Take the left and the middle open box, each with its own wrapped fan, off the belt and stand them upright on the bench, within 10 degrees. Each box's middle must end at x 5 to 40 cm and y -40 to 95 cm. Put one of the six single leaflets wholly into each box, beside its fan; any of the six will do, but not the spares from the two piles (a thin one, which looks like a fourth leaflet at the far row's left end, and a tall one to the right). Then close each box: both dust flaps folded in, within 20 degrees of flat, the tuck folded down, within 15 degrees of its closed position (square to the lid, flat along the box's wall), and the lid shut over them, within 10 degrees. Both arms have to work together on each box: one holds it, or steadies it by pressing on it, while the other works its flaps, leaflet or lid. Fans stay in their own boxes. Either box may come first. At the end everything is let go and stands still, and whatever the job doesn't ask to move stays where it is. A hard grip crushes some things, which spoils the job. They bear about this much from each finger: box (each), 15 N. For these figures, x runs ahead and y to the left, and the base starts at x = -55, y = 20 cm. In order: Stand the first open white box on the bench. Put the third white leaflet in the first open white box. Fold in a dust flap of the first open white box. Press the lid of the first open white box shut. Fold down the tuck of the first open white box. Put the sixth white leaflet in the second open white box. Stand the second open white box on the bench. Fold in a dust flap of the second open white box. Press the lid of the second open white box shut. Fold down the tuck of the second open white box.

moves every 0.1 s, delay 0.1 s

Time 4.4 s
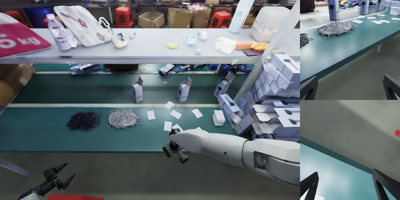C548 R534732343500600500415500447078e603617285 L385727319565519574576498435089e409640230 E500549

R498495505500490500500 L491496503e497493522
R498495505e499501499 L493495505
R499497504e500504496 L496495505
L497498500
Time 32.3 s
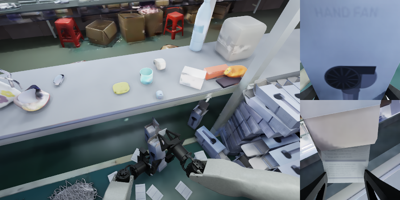C550 R514666339441504581424465446052e635620251 L509713325575534557566462435067e459654194 E500549

R503512498
R503510501498499499500
R501508500499498496500
R499507498501497494500
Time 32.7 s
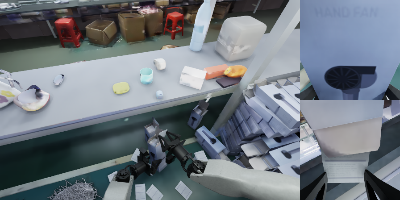C550 R515670339440506580424464446052e635620250 L509713325575534557566462435067e459654194 E500549

R496507496504496492500
R495506497504496492500
R496506497503497494500
R496506498502498495500
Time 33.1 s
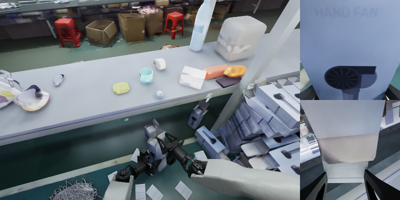C550 R513672337436509577424474440052e636619252 L509713325575534557566462435067e459654194 E500549

R496508498502498495500
R494508497502497495500
R495507497501498496500
R498505498
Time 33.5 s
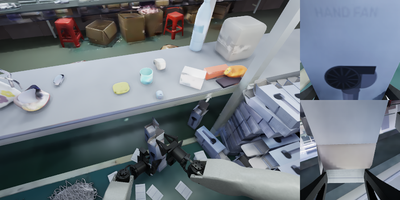C550 R512674336435511575425481437052e635619253 L509713325575534557566462435067e459654194 E500549

R499503499
R499503499
R500503499
R500503499
R500503499
R500502500
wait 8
R500502500500500500511
R500502500500500500511
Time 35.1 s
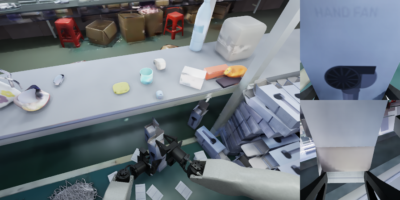C550 R512674336435512575425482437054e635619253 L509713325575534557566462435067e459654194 E500549

R500502500500500500507
hold
hold
hold
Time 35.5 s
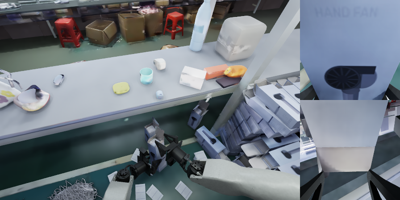C550 R512674336435512575425482437061e635619253 L509713325575534557566462435067e459654194 E500549

R509498488499499498500
R518495477499499497500
R517496481
R514501488495500491500
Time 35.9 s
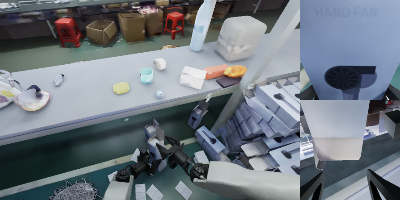C550 R514672331434514573425483436061e639616251 L509713325575534557566462435067e459654194 E500549

R508503488492500485500
R503495484492498485500 L501501500505500502500
R505495489492498485500 L501502500510499504500
R506497490492499484500 L501504500513498506500
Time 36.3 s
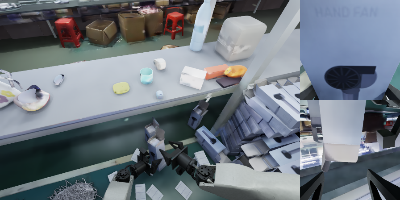C550 R517674325438535570423491436061e644611250 L510712326575531559566466433067e459654194 E500549

R506498489492499484500 L501506498514498506500
R504498486491498484500e503497501 L501506496514499506500
R504498487491498484500e501500501 L501506496514499506500
R503498487492499485500 L501505498513499506500
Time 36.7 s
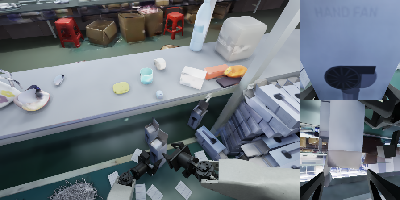C550 R520673321449558563424503435061e646607252 L510711327572523566569487429067e459654193 E500549

R503502483491498485500 L500505499512498505500
R500500490495498491500 L499504499507499503500
R498497494496499493500 L499504499
R502499494495499491500 L500503499
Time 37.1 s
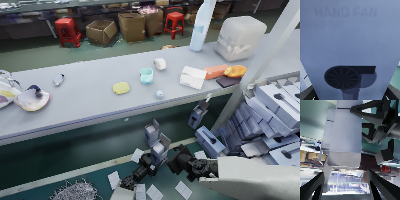C550 R522674315460573555426510434061e645607254 L511712326570518569570500429067e459654192 E500549

R501499493495499491500e494506503 L500503500
R498497496498499495500e495506502 L499503500
R499499495497499495500 L499502500
R501504488494499493500 L499502500
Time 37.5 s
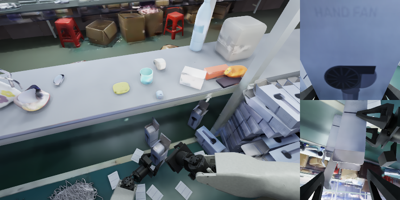C550 R523673314468580552428515433061e643608257 L511712326570518569570500429067e459654192 E500549

R501501491495499491500 L500502500
R498499495497499495500
R496497500e498497509 L500502500
R498499501e501496506
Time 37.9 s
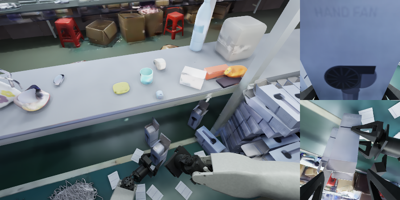C550 R523674310476586545430517430061e640609258 L511712326570519569570500429067e459654192 E500549

R500499502
R500499502
hold
R500502499
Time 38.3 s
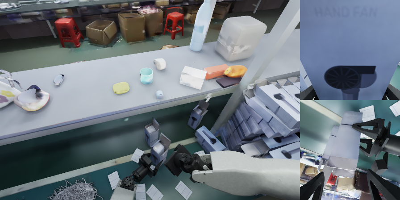C550 R523673311476585546430517431061e640608260 L511712326570519569570500429067e459654192 E500549

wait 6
L500502499
R497516502500500500460
R494530505499500499460
R494530504499500499460
R484516511499500500474
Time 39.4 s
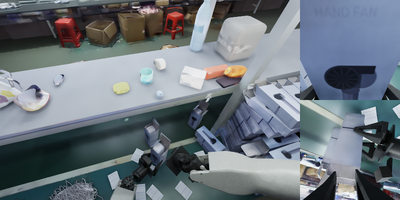C550 R523679313477586546430518431018e638609261 L511712326570519569570500429067e459654192 E500549

R475504520500500500492
R480500519
R478503520
R478512521e477505521
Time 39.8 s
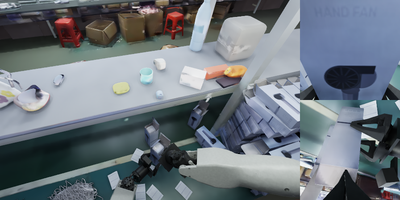C550 R516682318476586546430517431000e631613266 L510713326569519570571500430067e459654192 E500549

R484513518e481503518
R488504509
R495502504 L502499500
R498484503 L500502501
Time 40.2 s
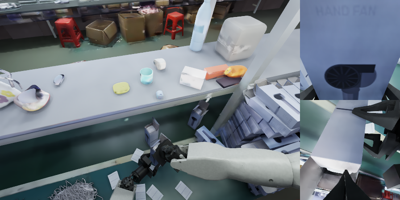C550 R510684324476585546430518431000e625613271 L510713326569519570571501429067e459654192 E500549

R495463505 L499502501
R484470516 L499502501
R476486529e478491528 L499502501
R474503526e473493529 L500502501
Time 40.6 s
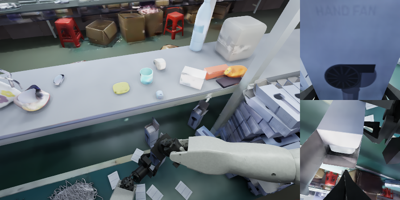C550 R507675327477586546429517431000e624611274 L510713326569519570571501429067e459654192 E500549

R482511513 L500502501
R492515509 L500502501
R508524491
R520529480
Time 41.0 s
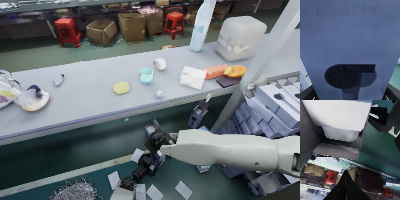C550 R501678333476585547430518431000e618610280 L510713326569519570571501429067e459654192 E500549

R519522481
R511513490
R504506497
R512493487
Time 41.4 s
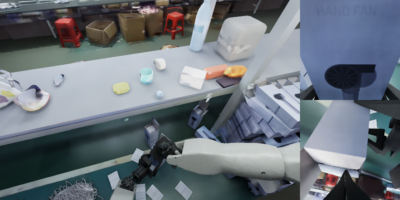C550 R508685328477586546429518432000e623611275 L510713326570520569570500429067e459654192 E500549

R525482478e529495481
R536481480e537490477
R540488488 L499502500
R536493490 L499502499
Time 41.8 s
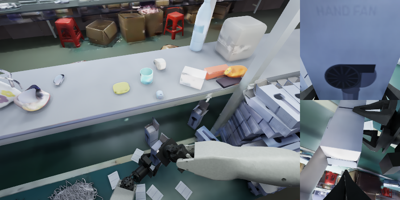C550 R515678321475585546430517431000e631608270 L511713326570519569570500429067e459654192 E500549

R530493505 L500502499
R527494519 L500503499
R527493528 L500503499
R521494531 L500503499
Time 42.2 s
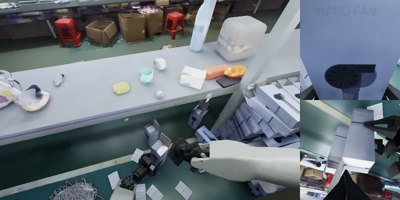C550 R526675322475586544430516430000e640602266 L511712326570519569570501429067e459654192 E500549

R514498528 L500503499
R495501527 L500503499
R478501526 L500503499
R478500516 L500503499
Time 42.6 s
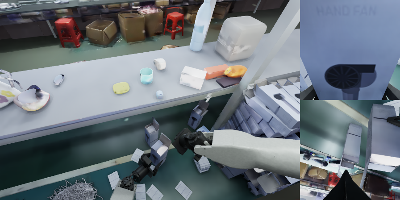C550 R531674334477586546429518432000e641599268 L511713326570519569570500429067e459654192 E500549

R476498495 L500502500
R476499481
R475500479
R472509474
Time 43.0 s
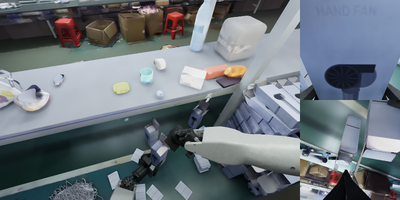C550 R522672334478585548429519432000e634602272 L510713326570519569570500429067e459654192 E500549

R473515473e484515504
R480515479e487512503
R483521483
R485526488
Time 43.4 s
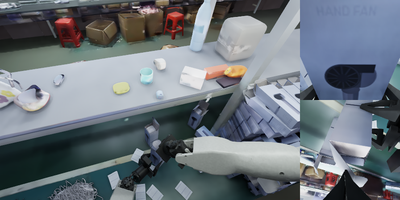C550 R513677324476586545430518431000e629607273 L510713326570519569570500429067e459654192 E500549

R492526493
R496523493
R499512499
R500506501e499509494
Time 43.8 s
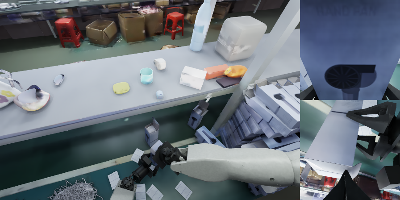C550 R510685321476586545430517431000e625612272 L510713326570519569570500429067e459654192 E500549

R495496497502500497500e495511495
R491488490505500494500
R485495482507499492500 L500503499
R479503480508498492500 L500503500
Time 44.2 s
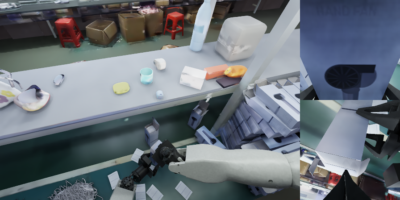C550 R510681322483584552430527434000e624614272 L510713326570519569570501429067e459654192 E500549

R487514487504498495500 L500502500
R494519494 L500502500
R506517504 L500502500
R509512510
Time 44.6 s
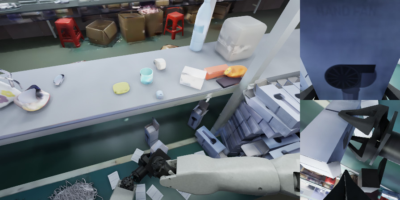C550 R505686316486583554434533433000e618619271 L510713326570519569570501429067e459654192 E500549

R508508508
R508506508
R506505507
R505503505e501504496
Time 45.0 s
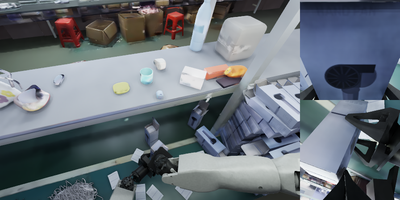C550 R507688319486582555433533433000e619618271 L510713326570519569570500429067e459654192 E500549

R498502496e497509494
R493501490
R500486484498500502500 L500502499
R508470480494500505500 L500502499
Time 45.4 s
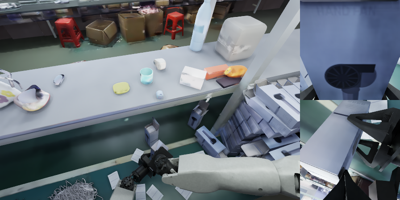C550 R507687317486582555433533434000e620619269 L510713326570519569570500429067e459654192 E500549

R519471486494500506500 L500502499
R526483496497501503500 L500502500
R525493498498501502500 L500502500
R513497497e514489499 L500502500
